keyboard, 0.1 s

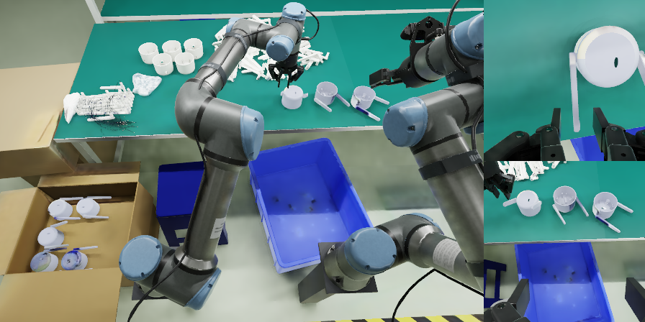R 390 567 581, -1 85 52, 100 0 2, 87. L 164 855 884, 0 100 0, 99 0 -13, 32. Camera 1005, -1 86 52, 100 1 0

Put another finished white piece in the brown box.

L> f5
